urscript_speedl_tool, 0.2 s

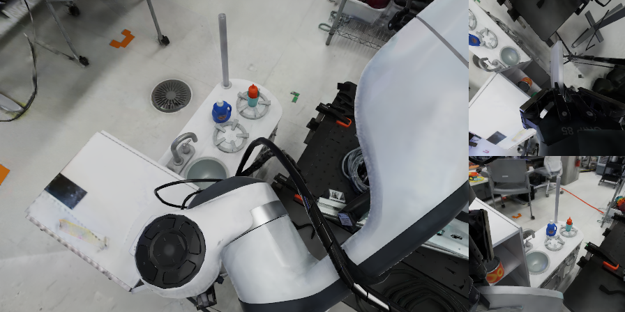R -64 648 38, -1 100 1, 28 1 -96, 11. Camera 1062, 0 92 40, 100 0 0

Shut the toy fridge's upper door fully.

speedl(in_tool([-0.018, -0.134, 0.000, 0.01, -0.01, -0.90]), a=5)
rq_move(255)
